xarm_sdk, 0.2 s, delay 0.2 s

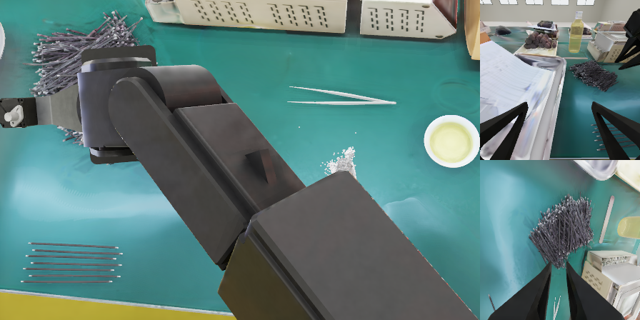R 576 43 83, 31 22 -92, 93 13 35, 23. L 438 228 94, 93 -1 -38, -1 -100 0, 99. Camera 346 -166 813, 24 12 -96, 10 -99 -10
right.set_servo_cartesian([575.7, 43.0, 82.9, 159.4, -9.8, 101.3])
right.set_gripper_position(194)
left.set_servo_cartesian([438.3, 227.8, 94.2, 179.4, -67.7, 0.0])
left.set_gripper_position(843)

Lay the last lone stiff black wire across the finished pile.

right.set_servo_cartesian([533.4, -10.0, 113.1, 159.3, -11.5, 102.4])
right.set_gripper_position(204)
left.set_servo_cartesian([438.7, 225.5, 94.3, 179.4, -67.7, 0.0])
